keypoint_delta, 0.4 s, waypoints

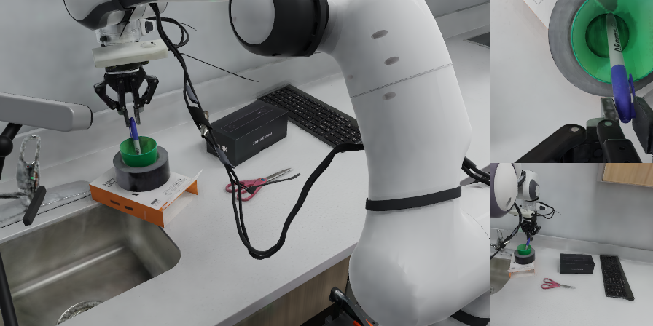R -243 486 898, 4 99 -10, -93 0 -37, 14. Camera 645, 0 56 83, 100 0 0

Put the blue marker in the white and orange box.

R519466510483500489505500507
